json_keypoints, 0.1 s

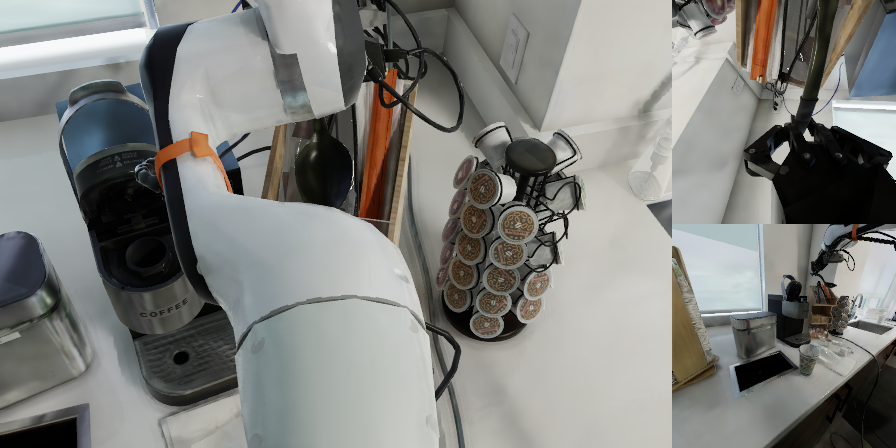R 848 -184 483, 67 -28 -68, 25 96 -15, 26. Camera 157 -2 940, 62 -19 -76, -29 -96 1
{"arm": {"points": [767.1, -150.3, 564.7, 842.1, -206.5, 486.3, 853.7, -162.4, 479.3]}}

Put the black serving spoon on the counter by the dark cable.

{"arm": {"points": [754.3, -145.5, 562.7, 830.7, -190.8, 481.3, 836.0, -171.2, 478.0]}}
